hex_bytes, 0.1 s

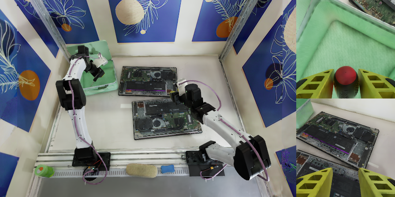R 143 770 492, -36 52 77, 91 0 42, 34. L -332 852 706, 25 88 41, 68 13 -72, 32. Camera 951, -1 86 50, 100 1 0

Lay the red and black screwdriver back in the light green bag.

8008008008008008009EC7ED80384D8017F8800B5C
